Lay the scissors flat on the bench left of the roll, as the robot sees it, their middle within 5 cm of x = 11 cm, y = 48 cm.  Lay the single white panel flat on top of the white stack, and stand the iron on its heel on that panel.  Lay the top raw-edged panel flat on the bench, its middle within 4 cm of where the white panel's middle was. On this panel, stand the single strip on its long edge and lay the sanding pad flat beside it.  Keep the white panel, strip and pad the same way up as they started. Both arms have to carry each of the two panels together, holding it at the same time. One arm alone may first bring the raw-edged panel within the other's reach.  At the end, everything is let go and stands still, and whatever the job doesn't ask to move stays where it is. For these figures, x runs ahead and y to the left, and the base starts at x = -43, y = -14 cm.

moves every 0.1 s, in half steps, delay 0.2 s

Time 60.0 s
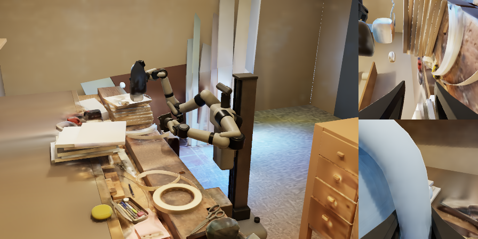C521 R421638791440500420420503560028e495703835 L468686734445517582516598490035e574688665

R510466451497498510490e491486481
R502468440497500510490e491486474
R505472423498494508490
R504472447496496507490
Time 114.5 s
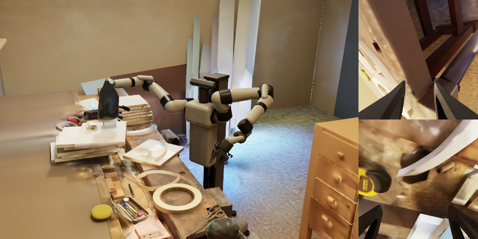C521 R393706758496600495562499422076e447649811 L542712641441575472579561495034e619636713

R491506492504504496500 L495494507e508476482
R494508490 L497502503e509490486
R495510488502502496500 L501510501e508494485
R496510490e493488474 L501510501e508494485
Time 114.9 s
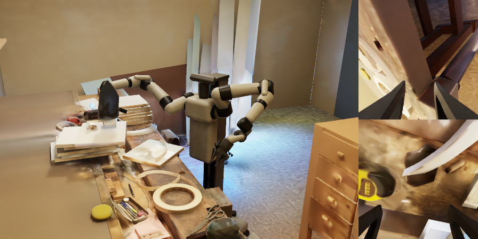C521 R390709758498600499560501420076e444647806 L541711642441576473579561496034e618631711

R496508490 Le509494486
R495508491504500499500 Le511494488
R499508490 Le512494489
R500502494 Le510494491
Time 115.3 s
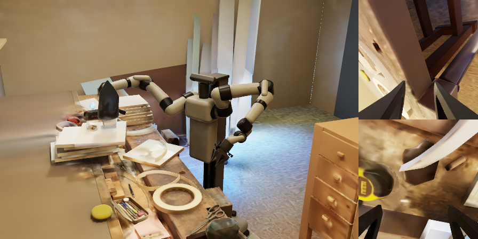C521 R389711756500600500559500419076e443646803 L541712642440576473579561495034e618631710

R503496495 Le510494491
R502496496 Le510494491
R502498496 Le510494491
R502496496 Le510494491
R502496496 Le510494491
R502496496 Le510494491
R500496497 Le510494491
Le510494491
Le510494491
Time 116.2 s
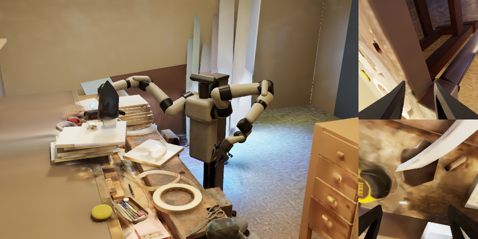C521 R389711756501600500559500419076e443646801 L541712642440576473579561495034e618631710

Le510494491
Le510494491
Le510494491
R497522497497502505500
R495546491494502508500
R503568497
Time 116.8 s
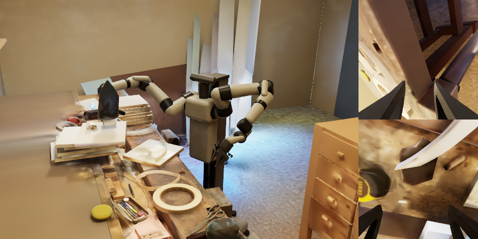C521 R388712754499600498558499419076e443648802 L541712642440576473579561495034e618631710

R501570504
R504554502
R506544500
R504536499
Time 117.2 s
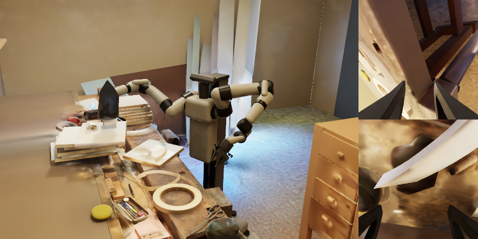C521 R388724754497600498558500418076e442653805 L541712642440576473579561495034e618631710

R504532499e499500501
R504528499e500496500
R507518502
R504510499
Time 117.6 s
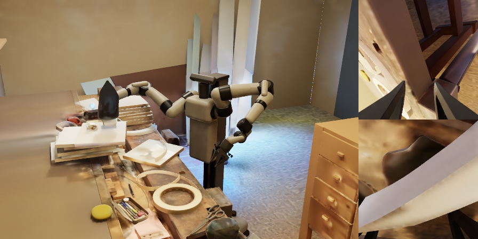C521 R388731754498600497557499418076e441656805 L541712642440576473579561495034e618631710

R503514500
R503516500
R504516499
R503514497
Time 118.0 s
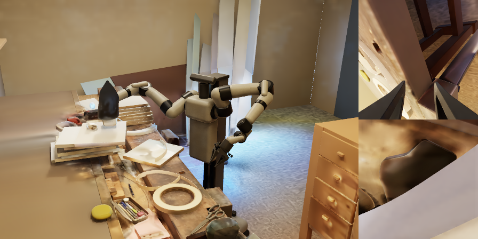C521 R388733754497600497557499418076e441656805 L541712642440576473579561495034e618631710

R503508497e500490497
R503504500e500488497
R504502499
hold
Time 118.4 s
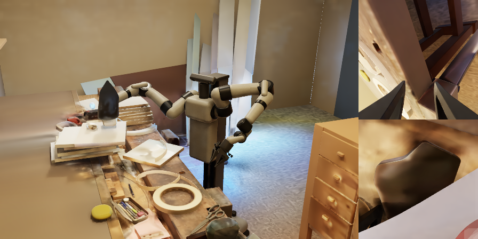C521 R388734754497600497558499418076e441657805 L541712642440576473579561495034e618631710

R504502502
R504502502
R504502502
hold
hold
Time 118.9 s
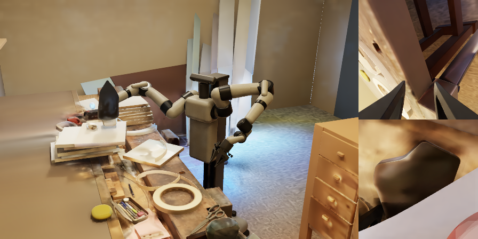C521 R388734754497600497558499418076e441656805 L541712642440576473579561495034e618631710

hold
R501498499500500500460
R501498499500500500460
R501498499500500500460
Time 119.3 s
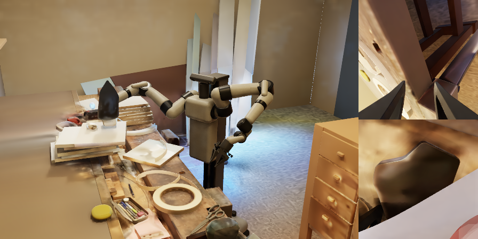C521 R388734754497600497558500419058e441656805 L541712642440576473579561495034e618631710

R500496500500500500460
R500498500500500500460
R500498500500500500460
hold
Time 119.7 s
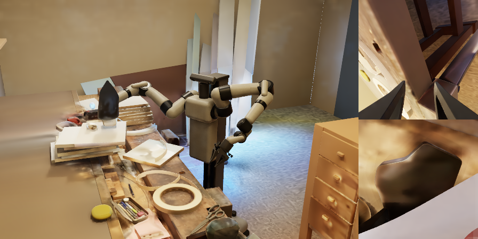C521 R388734754497600498558500419055e441656804 L541712642440576473579561495034e618631710

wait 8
R493486498
R488478495
R479466492
R475460490
R474456489
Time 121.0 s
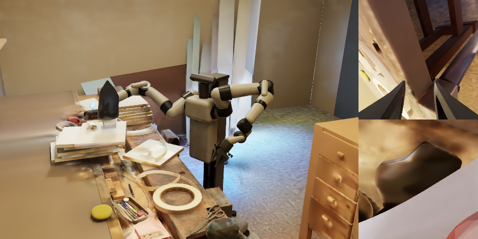C521 R387732754497600498558500419055e441654802 L541712642440576473579561495034e618631710

R472454490
R481444493
R489436497e507458478
R497426497e512448484
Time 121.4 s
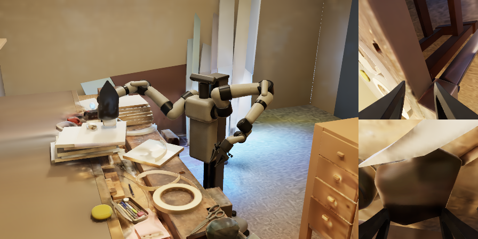C521 R383723752498600497558499419055e440650797 L541712642440576473579561495034e618631710

R496414498
R524430494498496504490
R551454497500494503490
R544472493
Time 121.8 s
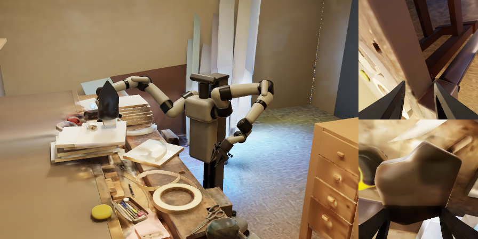C521 R384710752497600499559501419055e443642795 L541712642440576473579561495034e618631710

R542478493497496503490e529454520
R555486496497496503490e537448526
R564486494499492501490
R556476488496494504490
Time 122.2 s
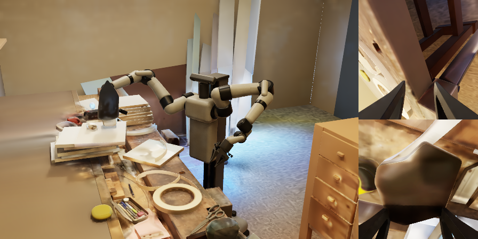C521 R397709752499600499562500422055e449633800 L541712642440576473579561495034e618631710

R563482490497494503490
R569484490499492501490
R561472478497490503490
R553462469500490503490
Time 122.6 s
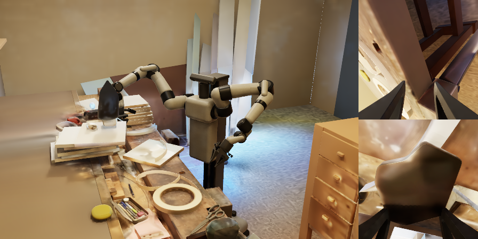C521 R410706750498600497566499425055e456625805 L541712642440576473579561495034e618631710

R550460469501490504490
R529474482501492504490
R520472474500492503490
R522464456500490503490
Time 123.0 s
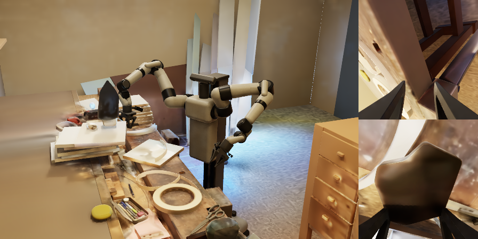C521 R421700743498600496572499431055e461619803 L541712642440576473579561495034e618631710

R530462449501490501490
R516480473504494502490
R514486471504494502490
R523480453501492501490
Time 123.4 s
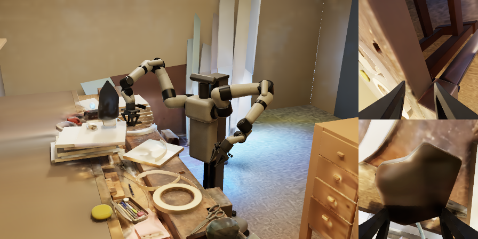C521 R427694735498600495576498435055e463616799 L541712642440576473579561495034e618631710

R530476441500490500490
R512484462
R521498463501496499490
R531500448500494500490
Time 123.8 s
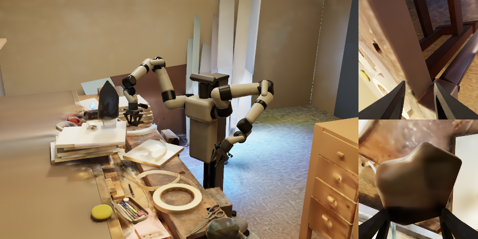C521 R431691726497600496580500440055e464614792 L541712642440576473579561495034e618631710

R539500436499492501490e498496459
R519500461e491504478
R518512466501496501490
R524518452501494501490
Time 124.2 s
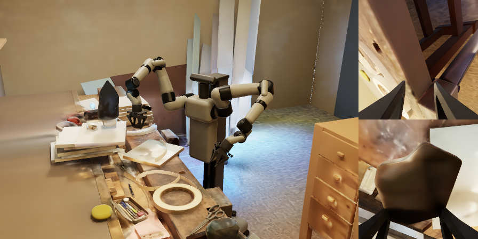C521 R440692716499600495583498444055e464613785 L541712642440576473579561495034e618631710

R537522443501494501490
R519514464e486512481
R519524470500498500490e472524490
R521538463497498500490
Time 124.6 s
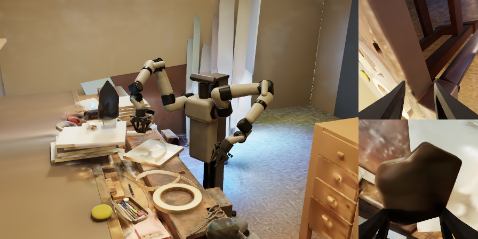C521 R445696708498600498585501448055e463614779 L541712642440576473579561495034e618631710

R528544465499496499490
R518544478
R513540488e466534498
R510534494e463538506
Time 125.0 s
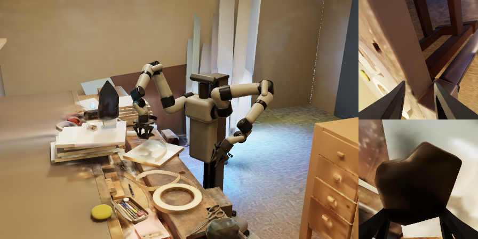C521 R449704702498600496586500449055e459618776 L541712642440576473579561495034e618631710

R506526492
R502514493
R502510496
R501512499e480524510
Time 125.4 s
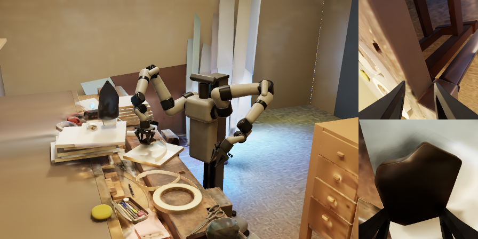C521 R450710700499600496586499449055e454624775 L541712642440576473579561495034e618631710

R501514499e475528511
R499512499
R498510494
R498508494
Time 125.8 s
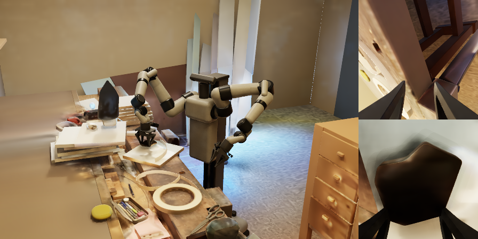C521 R451714701499600497586499449055e452627776 L541712642440576473579561495034e618631710

R497504497e490514506
Re491510508
R497496497
R497496497
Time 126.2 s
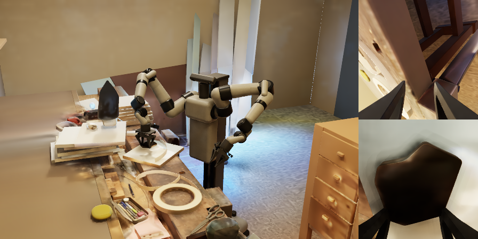C521 R451715700499600496586499449055e450629776 L541712642440576473579561495034e618631710

R496496498
R496496498
R497496497
R499496499
hold
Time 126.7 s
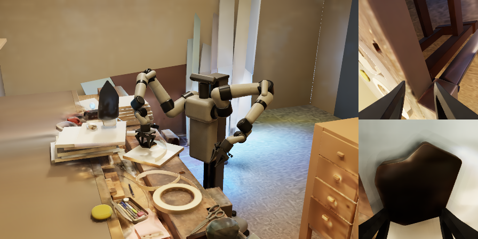C521 R451715700499600496586499449055e450629776 L541712642440576473579561495034e618631710

hold
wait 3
R500498500500498500524
R500498500500498500524
R500498500500500500520
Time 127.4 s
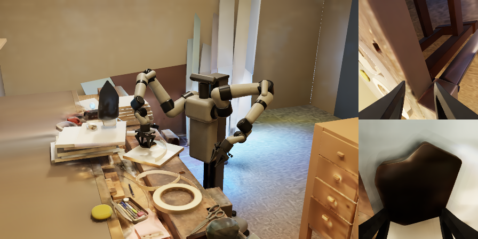C521 R451715700499600496586499449057e450629776 L541712642440576473579561495034e618631710

hold
hold
hold
hold
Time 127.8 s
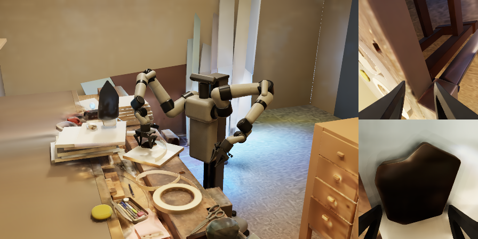C521 R451714700499600496586499449076e450629776 L541712642440576473579561495034e618631710

R500482500
R500464500
R499446499
R496438498e511482512
R497432500e512482513
R499426499
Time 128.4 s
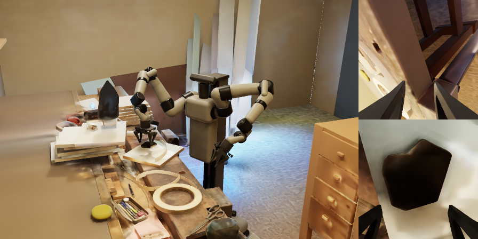C521 R451706700498600497586500450076e452626777 L541712642440576473579561495034e618631710

R500452497
R496482498
R498502504
R498502504
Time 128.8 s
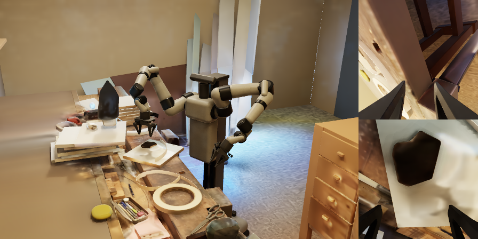C521 R451696699498600494586499450076e454623779 L541712642440576473579561495034e618631710

R500502503
hold
hold
hold
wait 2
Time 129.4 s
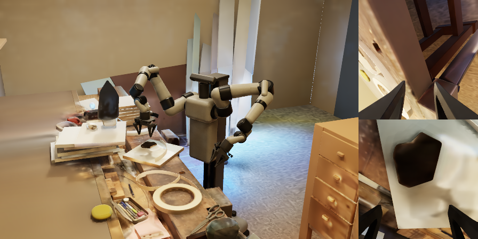C521 R451697700498600495586499450076e454623779 L541712642440576473579561495034e618631710

hold
hold
hold
hold
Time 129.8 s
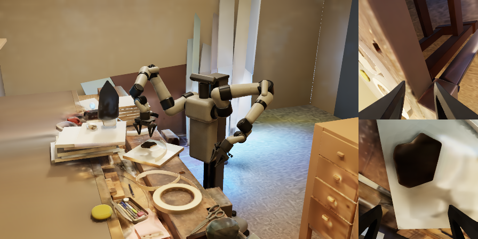C521 R451697700498600496586500450076e454623778 L541712642440576473579561495034e618631710

hold
hold
hold
hold
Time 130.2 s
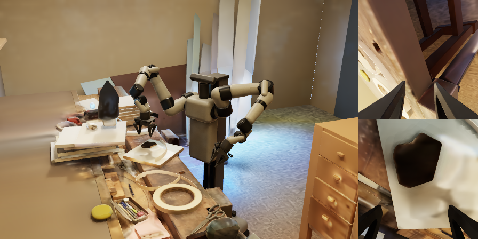C521 R451697700498600496586500450076e454623778 L541712642440576473579561495034e618631710

hold
hold
hold
hold
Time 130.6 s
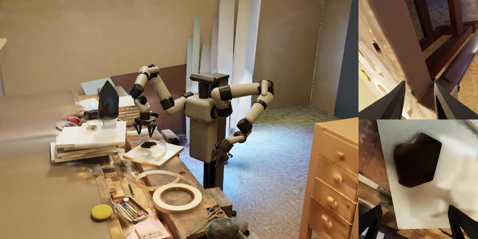C521 R451697700498600496586500450076e454623778 L541712642440576473579561495034e618631710

done
